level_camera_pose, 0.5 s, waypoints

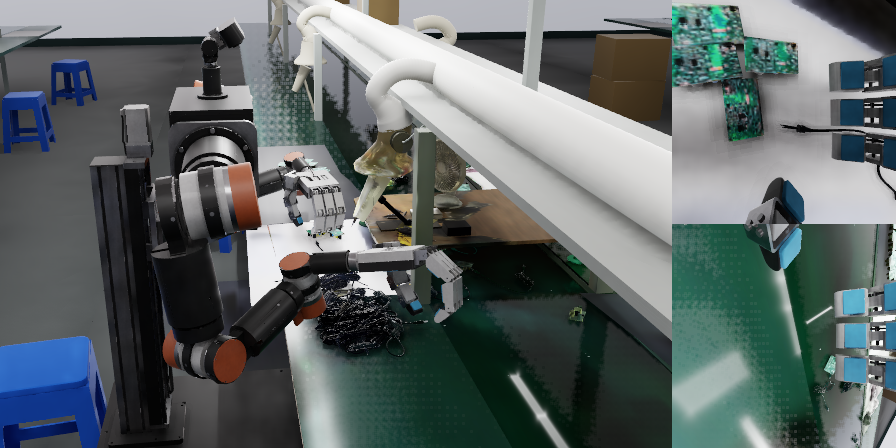R 185 679 1355, 21 94 -27, -58 34 74, 52, tips -100 -59 140, -108 -124 141, -83 -143 138, -56 -158 135. L -84 780 2121, -4 100 1, 80 3 -60, 41, tips -101 63 137, -102 119 137, -73 132 134, -44 143 127. Camera 838, 0 34 94, 100 0 0
R546670589521594473442534574052t500500500i500500500m500500500r500500500 L479695780496600501580503440041t500500500i500500500m500500500r500500500

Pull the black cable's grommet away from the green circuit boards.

R546670589521594473442534574054 L478696779496600501580503441041t500499500
